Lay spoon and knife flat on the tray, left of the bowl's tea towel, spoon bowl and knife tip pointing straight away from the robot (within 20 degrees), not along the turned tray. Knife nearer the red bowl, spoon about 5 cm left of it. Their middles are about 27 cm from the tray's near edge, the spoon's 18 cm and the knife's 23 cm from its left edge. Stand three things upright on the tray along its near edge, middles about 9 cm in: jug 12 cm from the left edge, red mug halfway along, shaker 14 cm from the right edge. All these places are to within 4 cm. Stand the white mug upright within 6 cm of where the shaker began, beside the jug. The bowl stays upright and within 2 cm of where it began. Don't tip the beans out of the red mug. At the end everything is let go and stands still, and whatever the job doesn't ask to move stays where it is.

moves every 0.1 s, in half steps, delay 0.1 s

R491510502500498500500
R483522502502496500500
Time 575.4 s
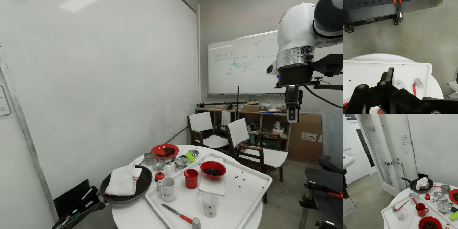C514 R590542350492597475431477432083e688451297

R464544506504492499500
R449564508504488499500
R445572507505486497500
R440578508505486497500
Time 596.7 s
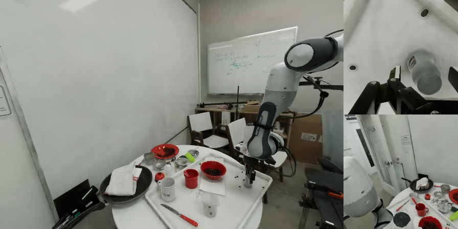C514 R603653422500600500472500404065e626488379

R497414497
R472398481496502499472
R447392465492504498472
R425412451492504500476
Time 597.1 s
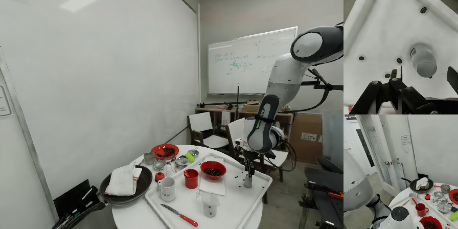C514 R600641423499600501471500404053e626480375

R414436445492502500485
R417460443492502500495
R420478446492504498500
R419490450492504498500
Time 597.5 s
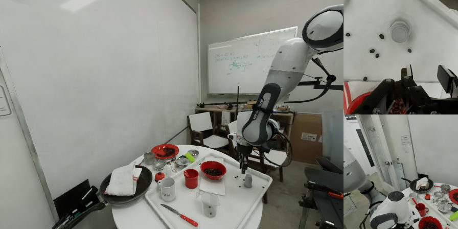C514 R587633415498600498470498405038e624473367

R418494456492504498500
R413494459492504500500
R410494464494504501500
R407496468494504501500
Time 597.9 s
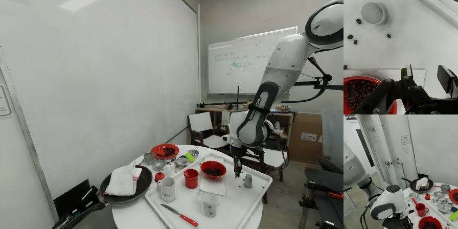C514 R575631407497600496469495405038e619472363

R405498467494504499500
R403500467492504498500
R403502467492504500500
R401506466492504500500
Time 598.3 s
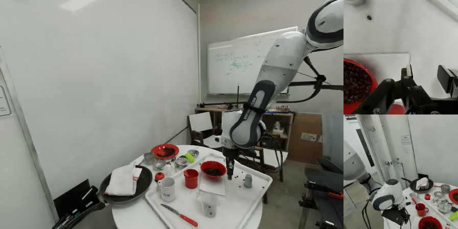C514 R562629400497600495467494406038e615472360

R405510469492504500500
R410514472492504498500
R428518481494504499500
R436520485494504499500
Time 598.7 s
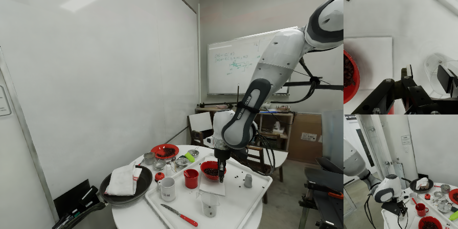C514 R550627395496600493466492406038e611473357

R445524489494504499500
R449524490494502499500
R453524491494502499500
R459522492494502499500
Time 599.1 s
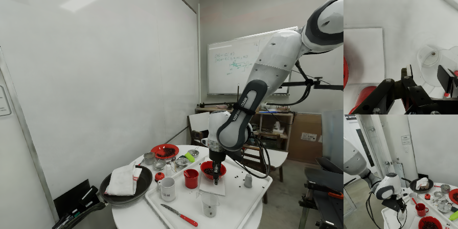C514 R544628392495600492465491407038e609475356

R466520496
R472524497
R474528498
R474532498
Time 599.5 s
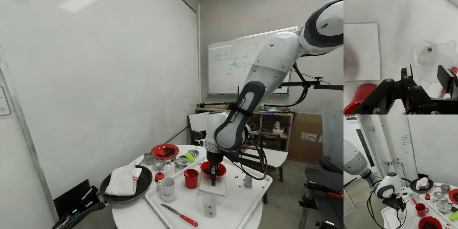C514 R542629391495600492465491407038e607477356

R476530498
R478528499
R479526501
R481524502
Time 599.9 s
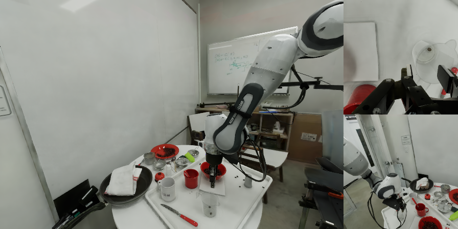C514 R541631391495600491465490407038e606478357

R483522502
R483520502
R483518502
R483518502
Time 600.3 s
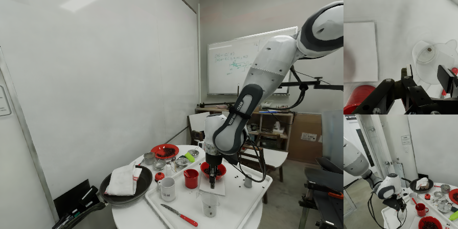C514 R541631391496600491465490407038e606479357

R483516502
R485516501
R489512502
R494508501
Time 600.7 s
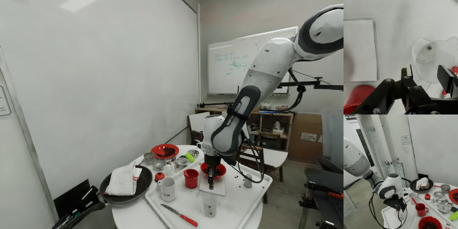C514 R539633391496599490464489407038e605480357

hold
hold
R502496500
R502494499
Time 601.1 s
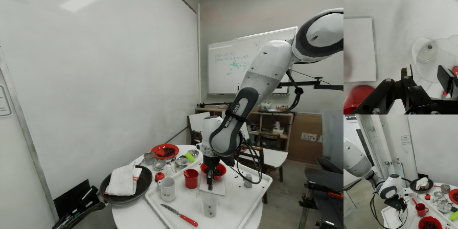C514 R538634391496599490464489407038e604481358

R504496499
R504496499
R504496499
R504496499
R504496499
R504496499
R504496499
R504496499
R504496499
R504496499
R504496499
R504496499
R504498499
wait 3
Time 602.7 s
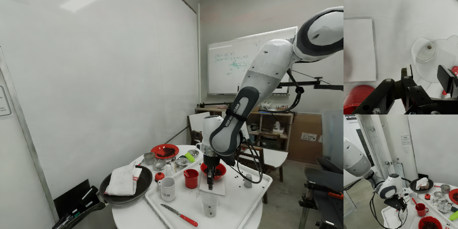C514 R539633391496599490464489407038e604481358

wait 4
R498510501
R500518502
R500540502
R499560504
R497572505
R489576510
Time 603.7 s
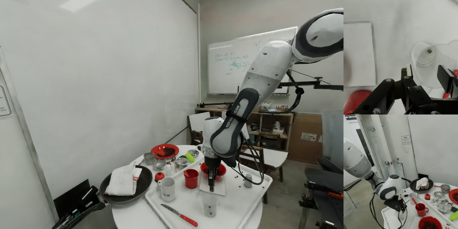C514 R541637390498599489464488408038e604483359

R484568515
R480558516
R479546518
R479536518
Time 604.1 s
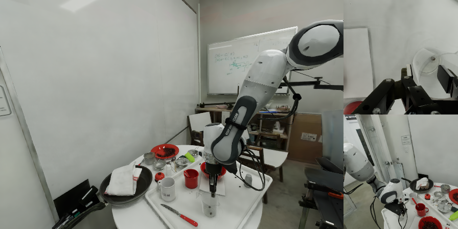C514 R542643389498599488463488408038e602487360

R479530518
R479526518
R482524516
R482522516
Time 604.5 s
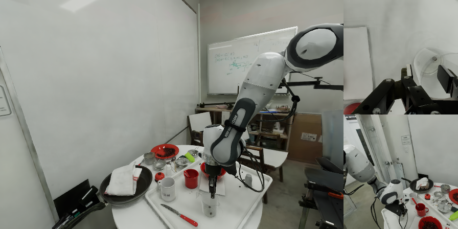C514 R541644389498599488463488408038e601488361

R484522517503498503462
R484522515503498503462
R487520513503498503465
R491516510501498502475
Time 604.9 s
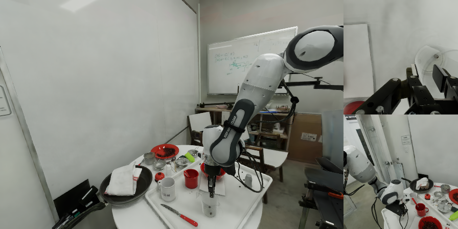C514 R540646391496599489463488408016e601490361

R494510507502498500484
R497502503500498500493
hold
hold
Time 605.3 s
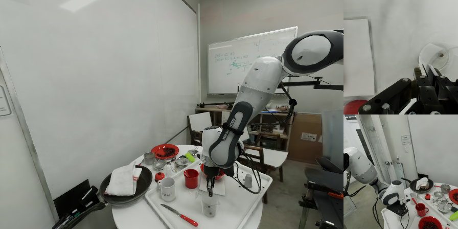C514 R539647392496599489463489408004e600491362

hold
R502500499
R502500499
R504500499
R504500499
R504496499
R504492499
R504480499
R504470499
R504462499
R503456497
R505456495
